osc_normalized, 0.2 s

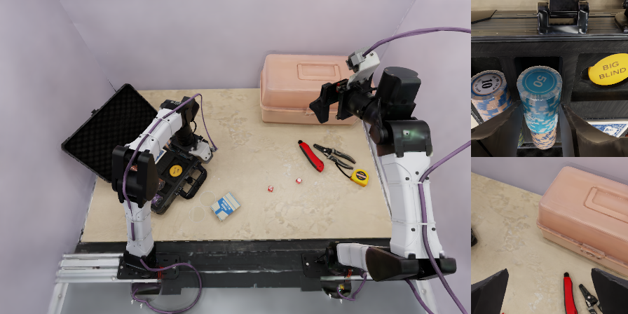R 374 -240 394, 85 39 -37, 42 -91 0, 90. L 412 214 74, -3 0 -100, -85 52 3, 39. Camera -83 7 925, 47 0 -88, -1 -100 -1

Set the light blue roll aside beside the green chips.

[0.000, 0.000, 0.000, 0.000, 0.000, 0.000, -1.00, 0.048, -0.023, 0.142, -0.004, -0.012, 0.002, 1.00]
